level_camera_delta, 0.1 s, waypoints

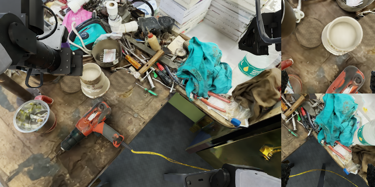R 274 249 247, -5 88 47, 99 -1 13, 94. L -208 407 277, 0 92 40, 100 0 1, 94. Camera 633, 4 90 43, 100 -4 0

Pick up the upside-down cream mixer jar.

L520545539501502501500
